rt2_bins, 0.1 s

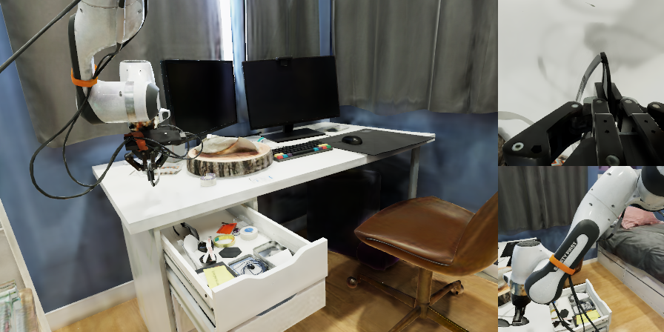R 431 542 80, 6 26 -96, -97 24 0, 5. Camera 135 -393 362, 56 78 -28, 80 -60 -7

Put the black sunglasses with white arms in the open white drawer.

0 128 128 128 128 128 128 254
